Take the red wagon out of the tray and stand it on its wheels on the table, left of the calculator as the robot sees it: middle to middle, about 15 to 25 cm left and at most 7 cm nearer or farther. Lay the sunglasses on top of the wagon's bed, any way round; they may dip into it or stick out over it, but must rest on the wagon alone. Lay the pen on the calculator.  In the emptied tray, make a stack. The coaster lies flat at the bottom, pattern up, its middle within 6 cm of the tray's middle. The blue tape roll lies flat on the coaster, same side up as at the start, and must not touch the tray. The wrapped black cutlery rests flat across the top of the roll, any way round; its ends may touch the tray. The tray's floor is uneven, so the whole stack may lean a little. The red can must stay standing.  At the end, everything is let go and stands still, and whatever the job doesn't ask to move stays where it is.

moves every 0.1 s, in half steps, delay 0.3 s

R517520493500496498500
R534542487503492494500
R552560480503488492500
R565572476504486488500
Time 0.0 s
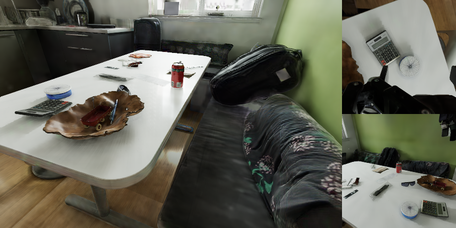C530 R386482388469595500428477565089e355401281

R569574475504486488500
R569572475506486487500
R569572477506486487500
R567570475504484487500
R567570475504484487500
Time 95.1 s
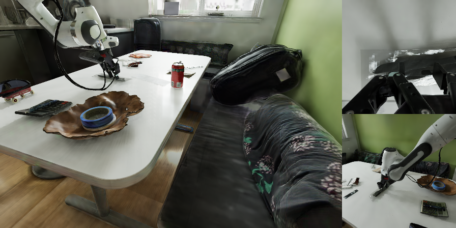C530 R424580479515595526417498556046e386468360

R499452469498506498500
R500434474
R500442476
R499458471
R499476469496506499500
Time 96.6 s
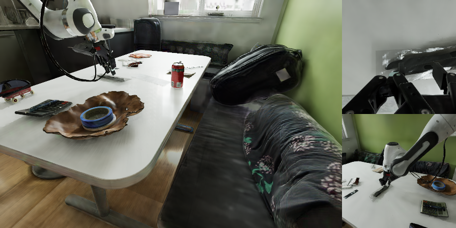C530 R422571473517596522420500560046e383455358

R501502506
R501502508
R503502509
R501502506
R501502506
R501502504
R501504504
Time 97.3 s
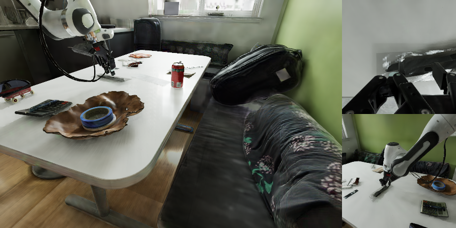C530 R422572472517596522420500561046e383455358

R501504504
R505506521500486500500
R510508540498474502500
R512510553495468503500
R515514557495466505500
R516514551495470505500
R515512545495474505500
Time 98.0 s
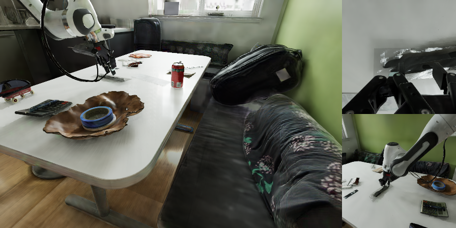C530 R422571475517596524417501555046e383457358

R512516536497484506500
R509520530497490504500
R505530519497494504500
R502538511497496504500
R501536504497496504500
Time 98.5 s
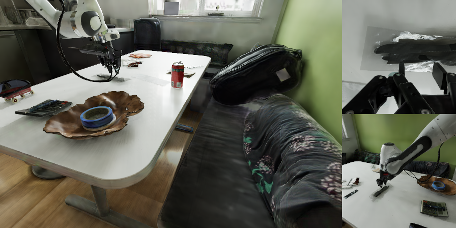C530 R424573482513596524410501543046e387467360

R502530502
R502522502
R500516502
R500512502
R500512500
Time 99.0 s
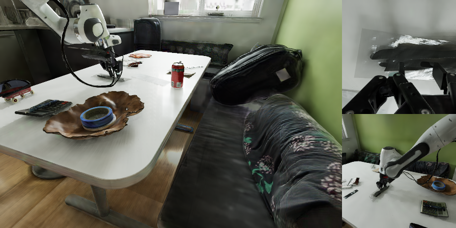C530 R424579483512596524409501542046e387473361

R497512491499506504500
R493512481499516504500
R490512472499526504500
R486512463498532502500
R481510454496534501500
R478510448494536501500
R480510450494526501500
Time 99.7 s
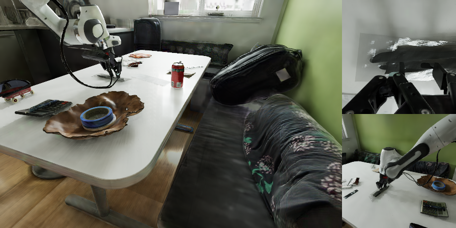C530 R424580483513596524412499548046e387473361

R485510455494516501500
R490494462493508503500
R495478467493504503500
R497458471493504503500
R498440473494502501500
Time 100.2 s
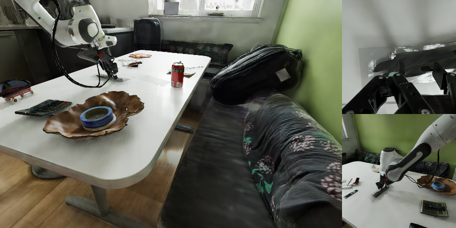C530 R422580480517596523421499561046e383468361

R498446475494502501500
R496460473494502501500
R497478471491502503500
R495490471491502503500
R497496471491502503500
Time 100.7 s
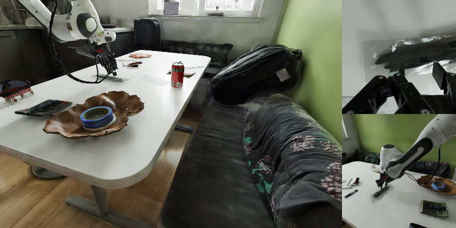C530 R422574480517596523422499562046e383464360

R496494473491502503500
R497492479494502501500
R498490486
R499492492
R501498496
